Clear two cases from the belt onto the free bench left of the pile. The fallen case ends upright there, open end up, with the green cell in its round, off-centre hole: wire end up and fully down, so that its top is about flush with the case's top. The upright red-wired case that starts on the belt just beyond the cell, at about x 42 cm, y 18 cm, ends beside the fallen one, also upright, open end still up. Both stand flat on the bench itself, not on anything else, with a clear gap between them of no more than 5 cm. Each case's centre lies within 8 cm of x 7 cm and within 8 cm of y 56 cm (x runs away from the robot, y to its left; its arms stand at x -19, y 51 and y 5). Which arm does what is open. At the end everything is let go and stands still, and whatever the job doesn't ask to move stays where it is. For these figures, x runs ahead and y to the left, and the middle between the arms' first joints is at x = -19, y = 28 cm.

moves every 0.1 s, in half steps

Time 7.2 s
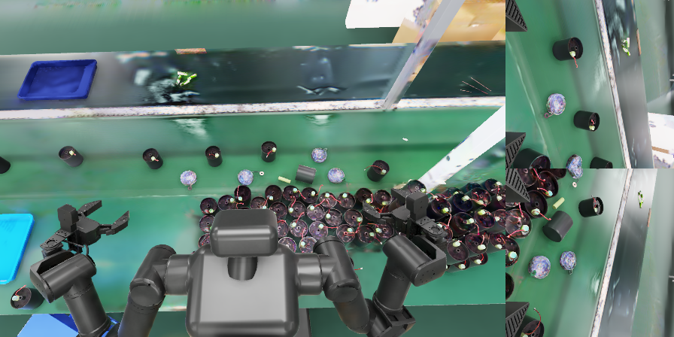C563 R602736347468557575592499539108e587750249 L378739340529557577594501465108e394744232

L524502515498506502500
L550504531494510503500
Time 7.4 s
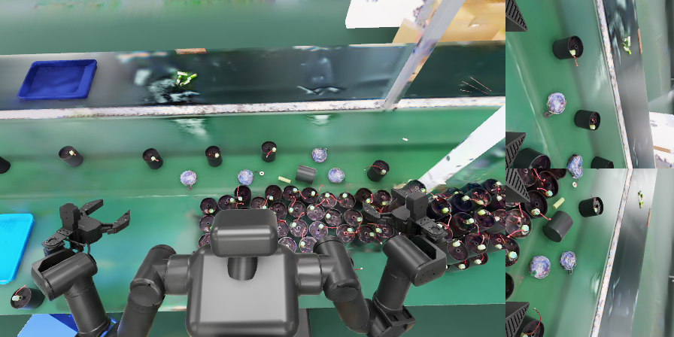C563 R602736347468557575592499539108e587750249 L378739341529558577593501464108e394744233

L571504541494514505500
L577504544494516505500
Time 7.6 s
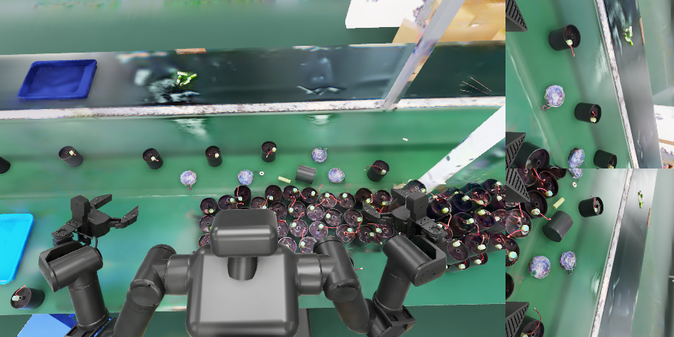C563 R602736347468557575592499539108e587750249 L387740346532560573591501459108e389743237

L590508552492518505500
L601508559490518505500
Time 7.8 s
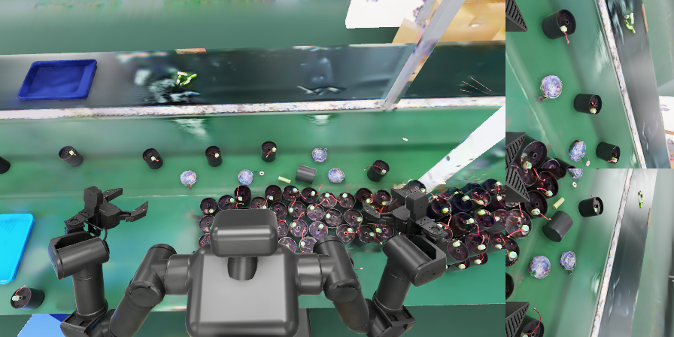C563 R602736347468557575592499539108e587750249 L396741352534563569589501455108e384743244

L607510559492518505500
L603510557494516505500
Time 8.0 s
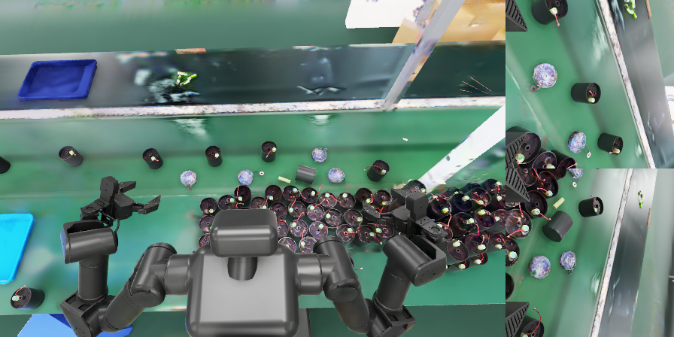C563 R602736347468557575592499539108e587750249 L406742358537566566587501450108e379743254

L596512554494514505500e445462587
L586512551494510505500e438440577
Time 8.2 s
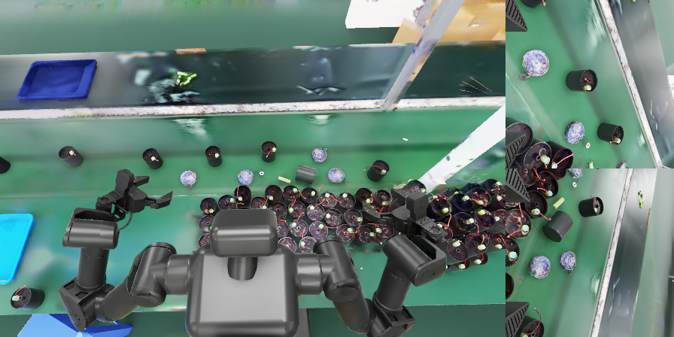C563 R602736347468557575592499539108e587750249 L415744362539567563584502446108e375740262

L583514555492506505500e446440590
L595516558490508505500e453440604
